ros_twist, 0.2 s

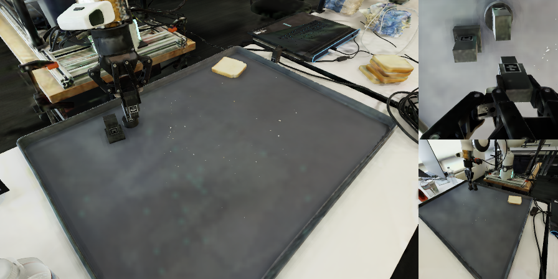R 422 -186 104, 20 -3 -98, 30 95 3, 30. Camera 893 -380 466, -50 48 -72, 67 74 3

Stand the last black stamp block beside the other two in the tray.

twist: {linear: {x: -0.003, y: -0.003, z: -0.075}, angular: {x: 0.01, y: 0.02, z: 0.00}}
gripper: {position: 0.000}
